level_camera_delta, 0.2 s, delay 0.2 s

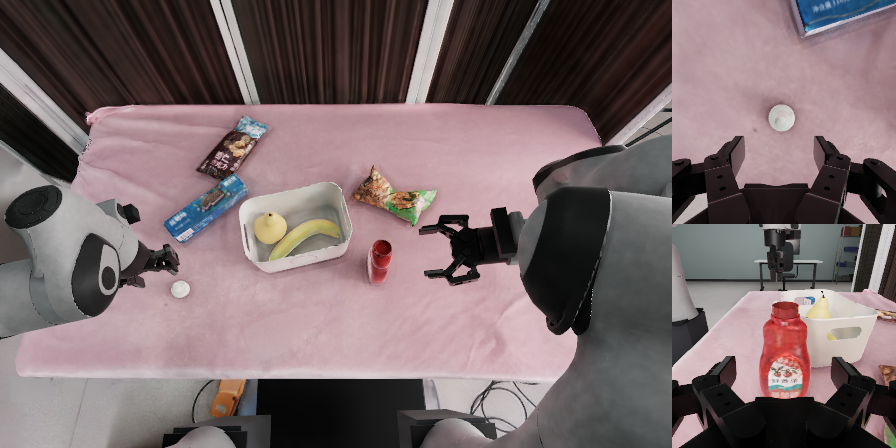R 165 740 257, -98 21 -3, -3 0 100, 84. L -391 741 211, 1 100 0, 92 -1 39, 60. Camera 864, -2 92 40, 100 3 0

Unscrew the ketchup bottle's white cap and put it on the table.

R500499501500500500501 L500502501500500500499
